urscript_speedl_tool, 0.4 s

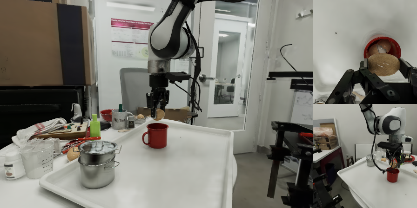R 10 165 659, 1 100 1, -54 1 -84, 64. Camera 297, 0 18 98, 100 -2 0

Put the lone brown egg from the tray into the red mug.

speedl(in_tool([0.000, 0.003, 0.000, 0.00, 0.00, 0.00]), a=5)
rq_move(188)
